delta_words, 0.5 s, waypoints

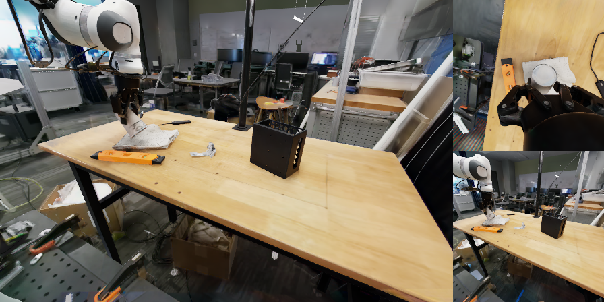R -339 221 681, -14 99 4, 21 -1 98, 59. Camera 322, 1 44 90, 100 -3 0

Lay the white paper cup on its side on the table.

R right 178 up 4 near 131 tipnear 9 cw 1 tipright 35 close 1
